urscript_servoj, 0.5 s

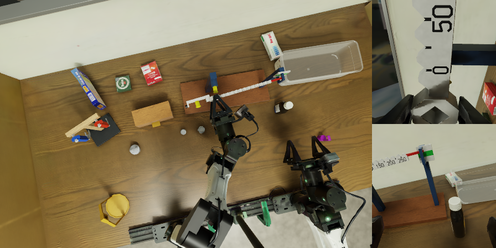R joints 5 1 2 -5 7 12, 244 -253 197, 100 -4 -8, -6 -97 -23, 95. L joints -42 114 56 59 -46 89, 453 9 211, 100 7 2, 2 0 -100, 36. Camera 330 135 935, 9 -1 -100, -22 -97 -1
servoj([0.0833, 0.0098, 0.0345, -0.0929, 0.1137, 0.2127]) # right
rq_move(0) # right
servoj([-0.7411, 1.9901, 0.9752, 1.0345, -0.8041, 1.5554]) # left
rq_move(159) # left

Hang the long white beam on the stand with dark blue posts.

servoj([-0.7636, 2.0205, 1.0156, 1.0027, -0.8288, 1.5534]) # left
rq_move(255) # left
